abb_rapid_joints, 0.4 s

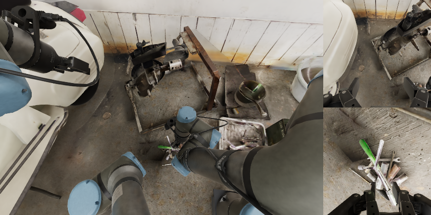R joints -35 -108 -139 -26 99 5, 288 -35 128, -14 5 -99, 75 -65 -14, 37. L joints -46 -53 -110 -85 72 41, 372 340 617, 49 2 -87, 0 -100 -2, 88. Camera 73 0 939, 49 10 -87, 11 -99 -5
T_ROB_R: MoveAbsJ [-35.4,-108.4,-139.5,-25.9,99.0,4.8], vmax, fine, tool0;
T_ROB_R: g_MoveTo 36.7;
T_ROB_L: MoveAbsJ [-45.5,-53.2,-109.7,-85.3,72.1,40.7], vmax, fine, tool0;
T_ROB_L: g_MoveTo 87.6;

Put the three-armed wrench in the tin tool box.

T_ROB_R: MoveAbsJ [-32.3,-115.5,-124.9,-43.5,98.2,24.7], vmax, fine, tool0;
T_ROB_R: g_MoveTo 36.3;
